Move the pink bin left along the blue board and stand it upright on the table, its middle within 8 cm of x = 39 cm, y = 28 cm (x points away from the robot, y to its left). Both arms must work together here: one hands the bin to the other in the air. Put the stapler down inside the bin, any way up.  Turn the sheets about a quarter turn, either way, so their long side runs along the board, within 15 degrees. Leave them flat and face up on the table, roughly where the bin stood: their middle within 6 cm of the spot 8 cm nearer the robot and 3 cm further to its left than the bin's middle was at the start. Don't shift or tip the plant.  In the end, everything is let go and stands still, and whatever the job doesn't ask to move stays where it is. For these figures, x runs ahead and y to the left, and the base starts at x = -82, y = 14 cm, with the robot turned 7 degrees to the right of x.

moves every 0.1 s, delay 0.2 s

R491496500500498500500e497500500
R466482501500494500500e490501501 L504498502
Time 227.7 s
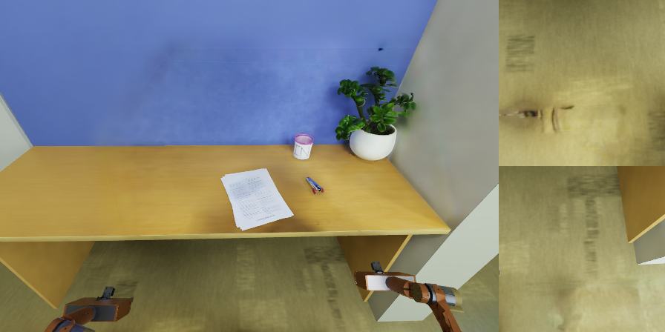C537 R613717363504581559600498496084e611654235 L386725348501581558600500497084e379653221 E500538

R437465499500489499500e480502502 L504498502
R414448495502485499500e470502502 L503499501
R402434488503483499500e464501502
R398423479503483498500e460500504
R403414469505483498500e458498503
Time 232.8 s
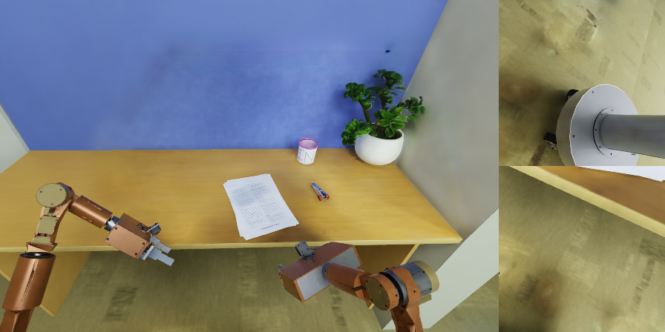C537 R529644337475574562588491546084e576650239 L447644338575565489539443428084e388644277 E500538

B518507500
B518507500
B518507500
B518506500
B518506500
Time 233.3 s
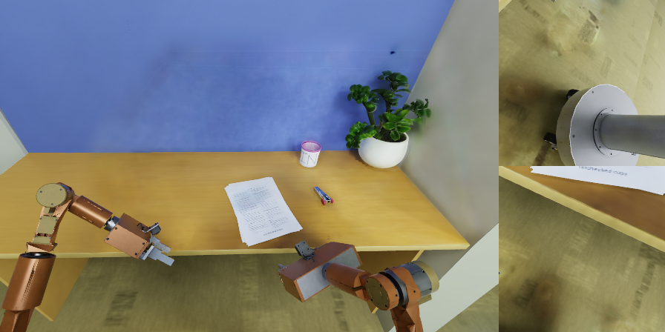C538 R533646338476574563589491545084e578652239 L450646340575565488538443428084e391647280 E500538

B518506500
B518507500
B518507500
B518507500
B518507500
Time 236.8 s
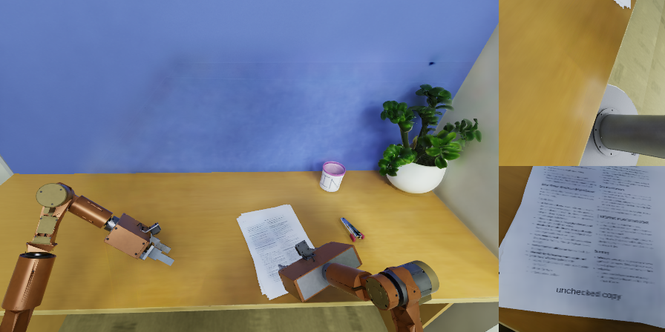C537 R531644339476574563589491545084e577650240 L449644341575565488539443428084e390645280 E500538

B518507500
B518507500
B518507500
B518507500
B518507500
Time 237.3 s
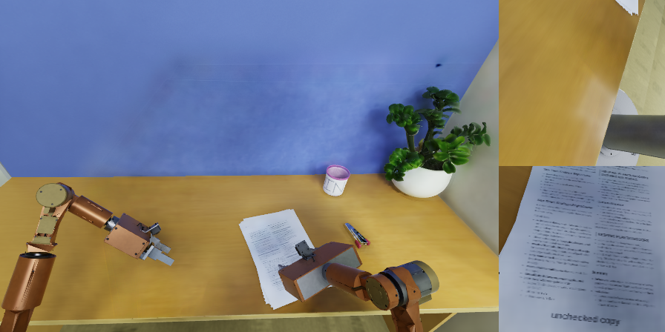C537 R530646338476574563589491545084e576652239 L448646340575565488538443428084e389647280 E500538

B517506500
B517506500
B517506500
B518507500
B518507500
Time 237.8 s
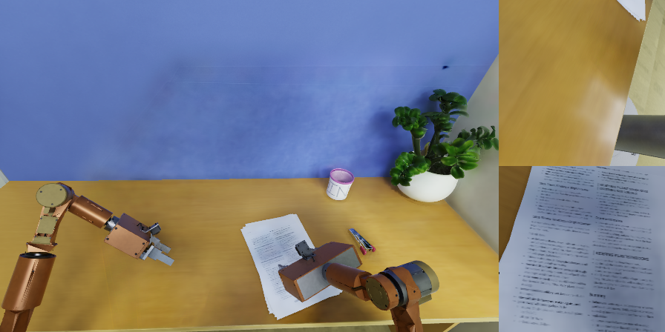C538 R534644340475574563588491546084e580650242 L452644342575565489539443428084e393644281 E500538

B518507500
B518507500
B518507500
B518507500
B518507500
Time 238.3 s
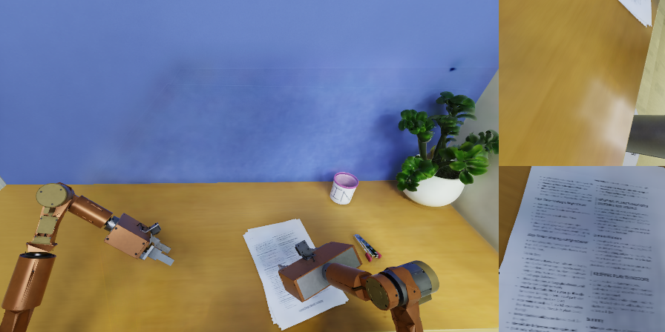C538 R530645339475574563589491546084e576651240 L448645340575565489539443428084e389646280 E500538

B518507500
B518507500
B518507500
B517507500
B517507500
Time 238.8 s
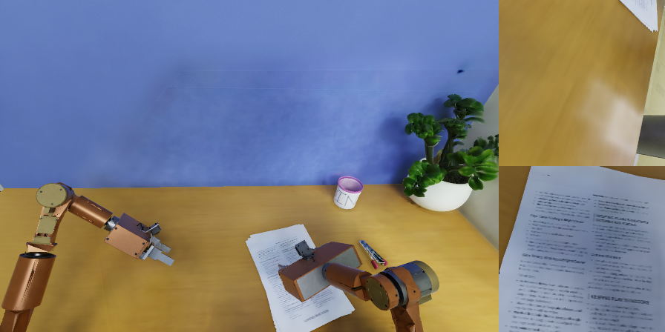C537 R532644340475574563588491546084e578650242 L449645341575565489539443428084e391645280 E500538

B517507500
B518506500
B518506500
B518506500
B518507500
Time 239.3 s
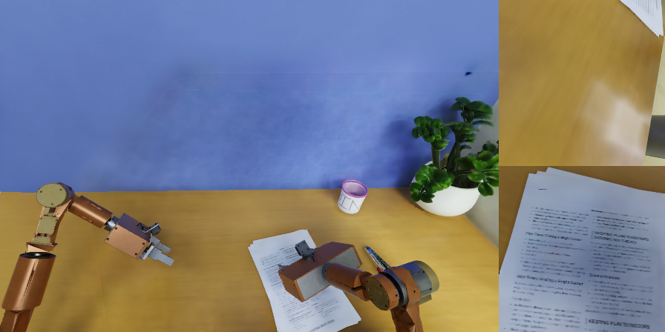C537 R532644339475574563589491546084e578650241 L450644341575565489539443428084e391645280 E500538

B518507500
B518507500
B518507500
B518507500
B518507500
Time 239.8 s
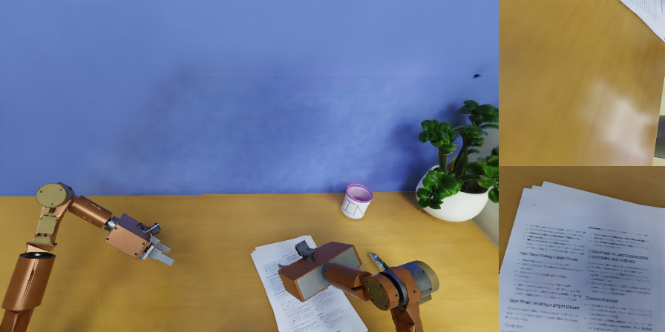C538 R531646337475574563588491546084e577652239 L449646339575565489539443428084e390647278 E500538

B518507500
B517507500
B517507500
B513505500
B508503500
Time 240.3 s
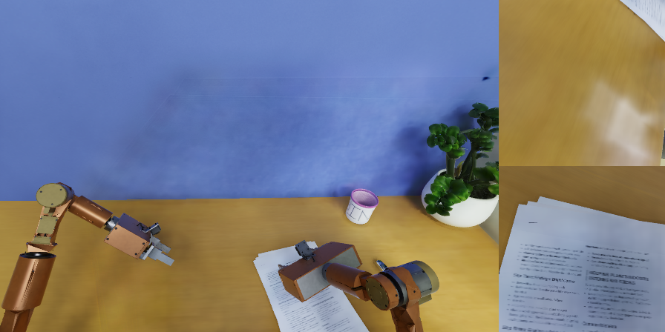C537 R533645337476574563589491544084e578651238 L451645340575565487538443427084e391646280 E500538

hold
hold
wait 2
R516504520500506500500e505501513
R559508567498520499500e513498549
R607502611497536500500e521490587
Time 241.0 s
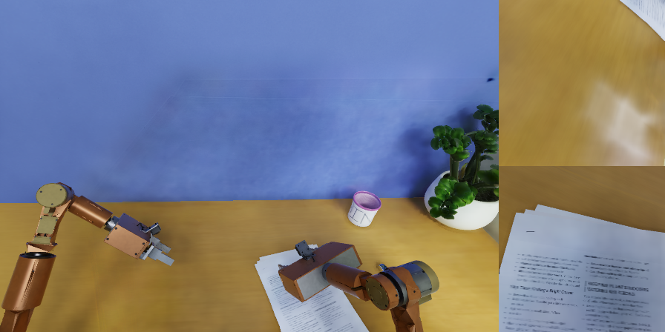C537 R533645340476574563589491544084e578651243 L449645341575565488538443428084e390646280 E500538

R571496572499524500500e514491558
R577483569500525503500e514483561
R605476584499535508500e519472579
R586474562501527507500e517474561
R531484524501510503500e506488525
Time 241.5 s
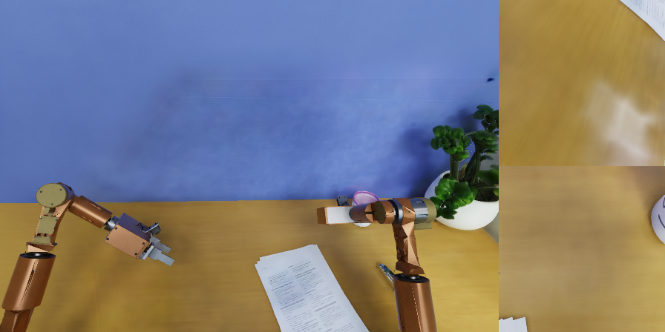C537 R578644382508577563600496493084e585646272 L449645341575565488538443428084e390646280 E500538

R505497504
hold
hold
hold
R499504503500500500460
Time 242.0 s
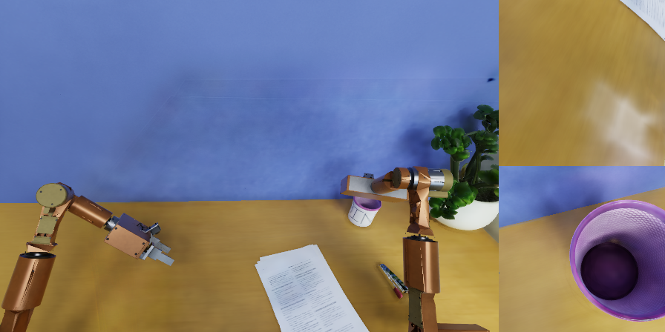C537 R593638393516577562597500476084e590640287 L449645341575565488538443428084e390646280 E500538

R499509505500500500460
R499510505500500500479
R499509505500500500494
R499506503
R500506502
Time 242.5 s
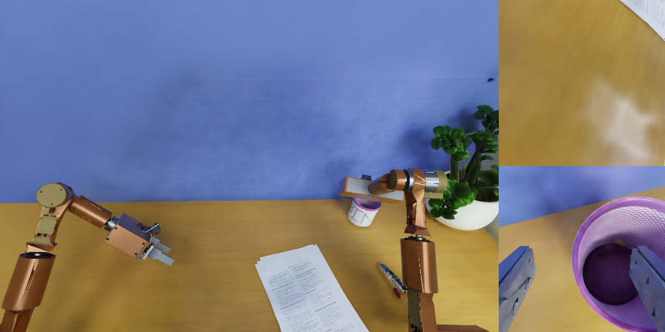C537 R593641395516577562597500476046e590640286 L449645341575565488538443428084e390646280 E500538

R500507503
R499506503
R500506503
R500506502
R500506502
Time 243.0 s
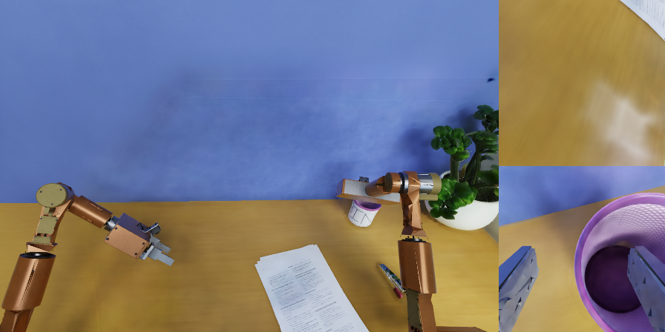C537 R593644396516577562597499476044e590641285 L449645341575565488538443428084e390646280 E500538

R500505502
R500504501
R501504501
R501504501
R500504502
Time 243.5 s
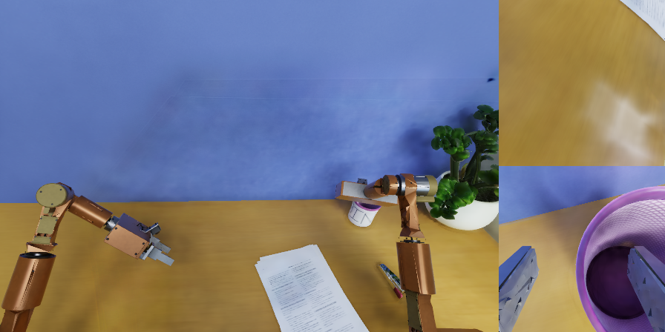C537 R593647397516577562597499476044e590641285 L449645341575565488538443428084e390646280 E500538

R500504502
R500503501
R500503501
R500504501
R500504501
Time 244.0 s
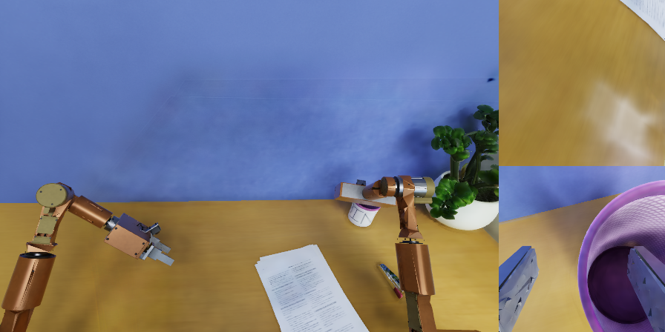C537 R593649398516577562597499476044e590641284 L449645341575565488538443428084e390646280 E500538

R500504501
R501504501
R501503501
hold
hold
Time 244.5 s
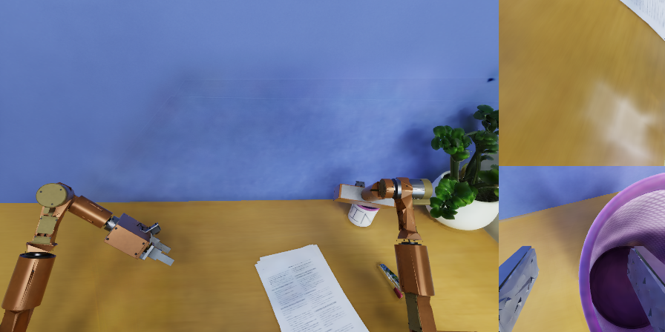C537 R593651399516577562597499476044e591642284 L449645341575565488538443428084e390646280 E500538

hold
hold
R500500500500500500460
R500500500500500500460
R500500500500500500478
R500500500500500500494
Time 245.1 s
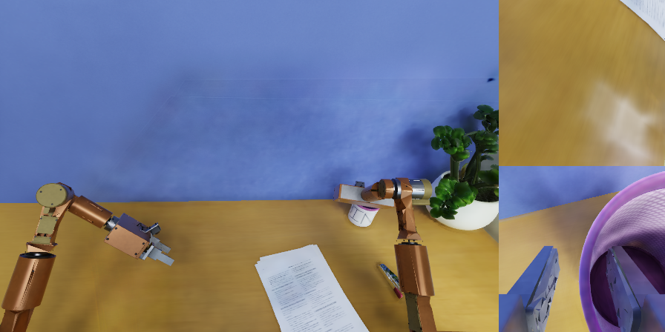C537 R593651399516577562597499476015e591642284 L449645341575565488538443428084e390646280 E500538

R499500500500500500494
R500500500500500500494
R500495500
R500490500
R500490500
R500489500
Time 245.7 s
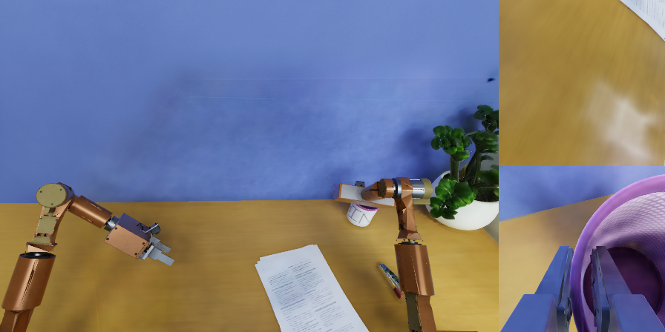C537 R593650399516577562597499476007e590641284 L449645341575565488538443428084e390646280 E500538

R500488500
R500488500
R500493500
hold
hold
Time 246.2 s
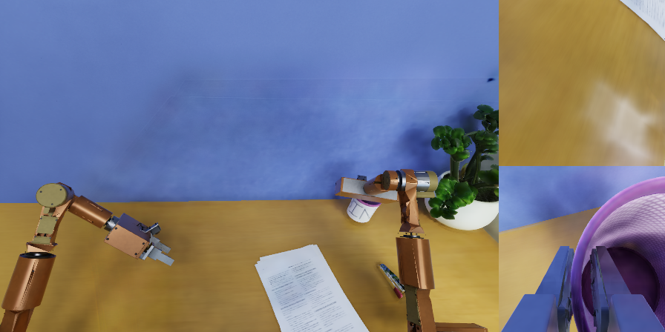C537 R592645399515577562597500476007e590640287 L449645341575565488538443428084e390646280 E500538

hold
R495500501500497500495e500500501
R479500501499491500495e499499502
R459499500498484500495e498498504
R441497497498476500495e497497505
R428496492498470500495e496496506
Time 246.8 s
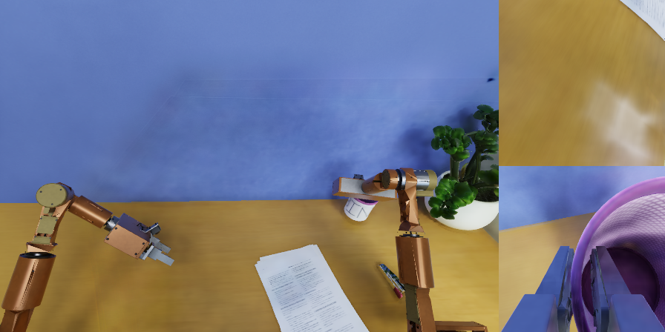C537 R587644399510577563599499485007e590639288 L449645341575565488538443428084e390646280 E500538

R420495486498466499495e496496507
R416494478499462499495e496495508
R416493470500460499495e496495507
R420492463501461499495e496495507
R428491459502462500495e496495507
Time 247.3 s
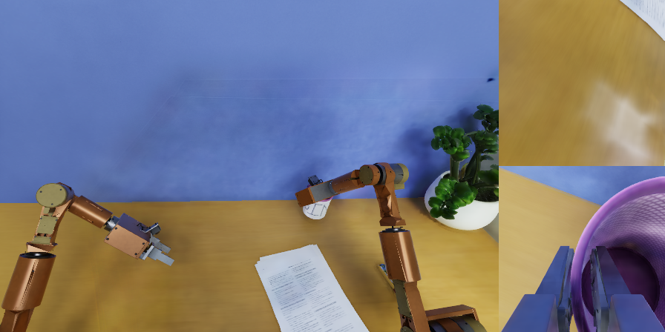C537 R545641392473579554588498547007e588637291 L449645341575565488538443428084e390646280 E500538

R438491457503464501495e496496506
R449492459503468501495e497496506
R461494464502474501495e498496506
R472495472502481501495e498497504
R485497484501489501495e499498502
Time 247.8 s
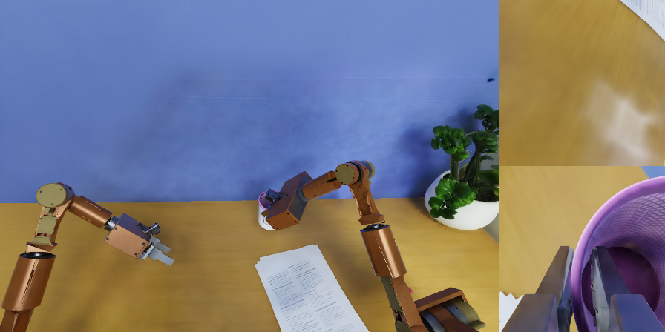C537 R511637370443577529539495592007e586635294 L449645341575565488538443428084e390646280 E500538

R495499495500496500495e500499501
hold
hold
hold
hold
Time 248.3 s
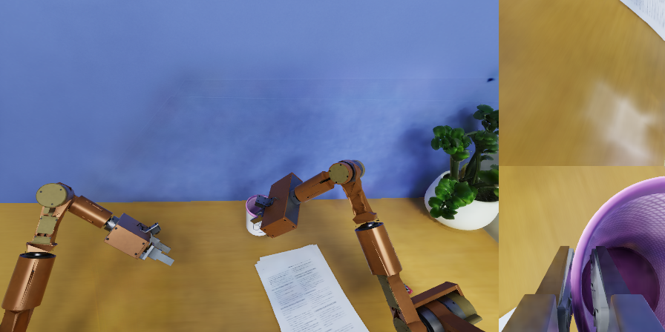C537 R504636364439576521526494596007e586634296 L449645341575565488538443428084e390645281 E500538

L503500503501501500500e502499503
L513498512503504499500e508495512
L527494523506507498500e516489524
L539490533508511498500e523482534
L548486539511514498500e528475542
L556483542513515498500e533469544
L560479542515516498500e536462546
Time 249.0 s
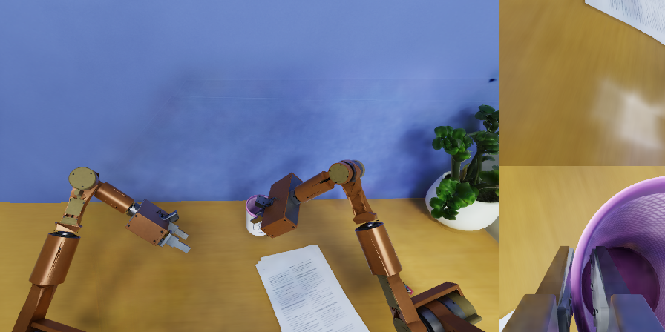C537 R504636364439576521525494596007e586634296 L462643352575564485526450418084e398639292 E500538

L560476540517517499500e537456545
L559474537517518501500e537451542
L554474533517517502500e536448538
L547474529516515503500e533449531
L539477524514513503500e528452524
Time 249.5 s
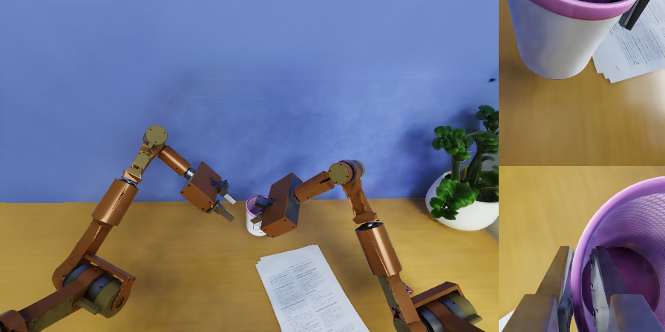C537 R504636364439577521526494596007e586634296 L490634371571568481499474404084e415620313 E500538

L531480519512511503500e523459518
L521484514510508503500e517469512
L512490508506505502500e510482506
L505496503e504493502
L501499500
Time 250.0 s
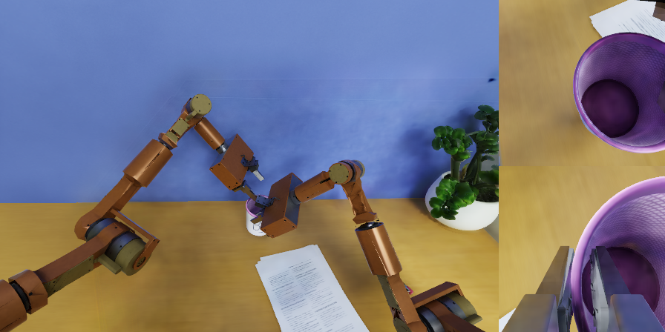C537 R504636364439577521526494596007e586634296 L510622383563576484476499403084e429598325 E500538

hold
hold
hold
L502505499500500500460
L503510499500500500460
L504512498500500500479
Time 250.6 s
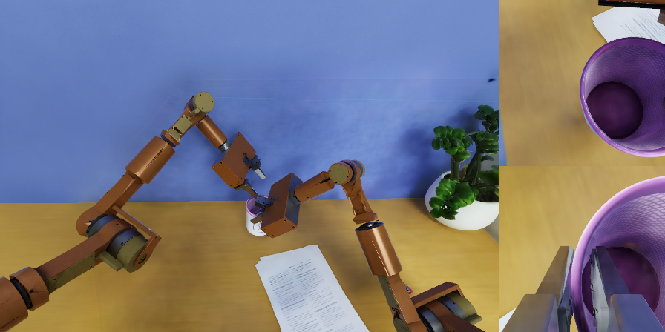C537 R504636364439577521525494596007e586634296 L511622383562576484475500403074e430596325 E500538

L504511498500500500494
L503506499
L502505499e493500502
L502508499e491501502
L502508499
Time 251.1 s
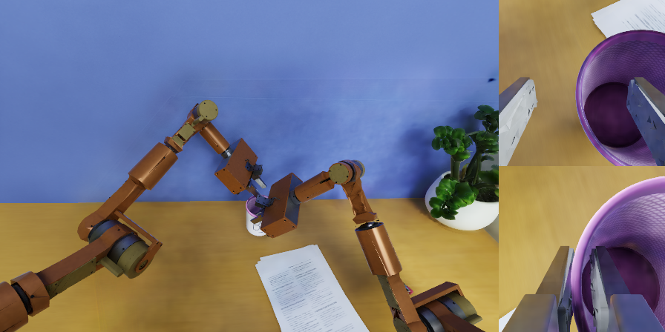C537 R504636364439577521526494596007e586634296 L513627382562576484475500403043e430598324 E500538

L502506499
L502506499
L502506500
L502505500
L502505499e494499502
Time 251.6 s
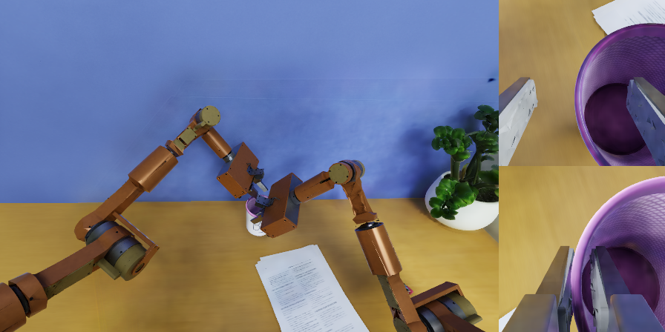C537 R504636364439577521525494596007e586634296 L513630382562576484475500403043e428599324 E500538

L501505499e492499503
L500504500
L501504501
L502504500
L501503499
